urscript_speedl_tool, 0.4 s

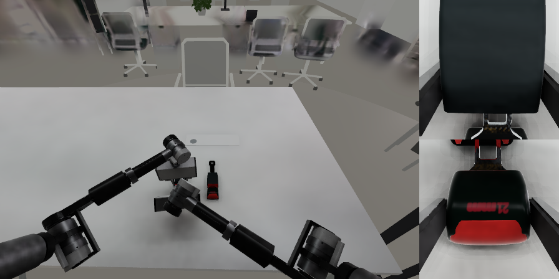R -123 734 437, -6 80 59, 99 0 11, 49. L -136 741 514, -1 99 14, 99 0 12, 50. Base. Camera 761, -1 68 73, 100 1 0

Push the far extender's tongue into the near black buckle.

speedl(in_tool([0.029, -0.004, 0.020, 0.00, -0.01, 0.00]), a=5) # right
rq_move(232) # right
speedl(in_tool([0.004, 0.003, -0.003, -0.01, 0.03, 0.01]), a=5) # left
rq_move(231) # left
set_base([0.000, 0.000, 0.000])
